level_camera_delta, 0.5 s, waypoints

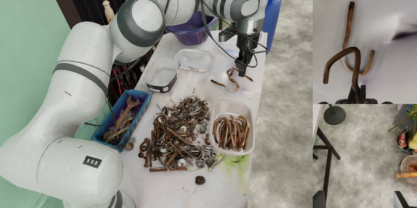R 496 305 311, 18 88 45, 95 -3 -32, 88. L 252 624 707, -8 98 -18, 63 19 76, 8. Camera 702, -12 72 68, 99 16 0

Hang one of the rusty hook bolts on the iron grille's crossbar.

L462454525519503507492
